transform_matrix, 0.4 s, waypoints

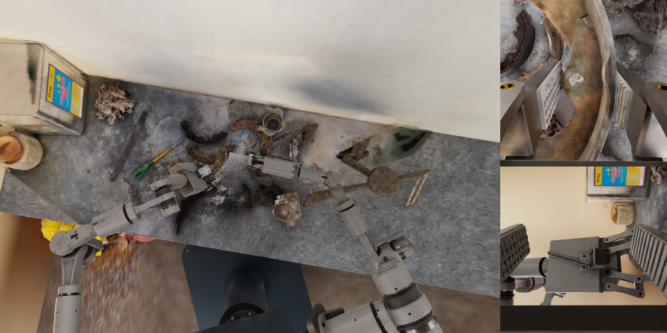R 474 -95 351, 45 89 0, 1 0 -100, 78. L 454 -3 219, 7 -31 -95, -96 -28 2, 35. Camera 318 -123 1488, 10 -2 -99, -26 -97 -1
right matrix: 0.892 0.007 0.453 0.474 -0.453 0.000 0.892 -0.095 0.006 -1.000 0.003 0.351; gripper: 0.078
left matrix: 0.270 -0.960 0.074 0.454 -0.909 -0.279 -0.309 -0.003 0.317 0.016 -0.948 0.219; gripper: 0.035

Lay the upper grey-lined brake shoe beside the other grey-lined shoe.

right matrix: 0.892 0.006 0.453 0.474 -0.453 0.000 0.892 -0.095 0.005 -1.000 0.003 0.351; gripper: 0.081
left matrix: -0.117 -0.990 -0.081 0.444 -0.913 0.139 -0.383 0.000 0.390 0.029 -0.920 0.084; gripper: 0.000
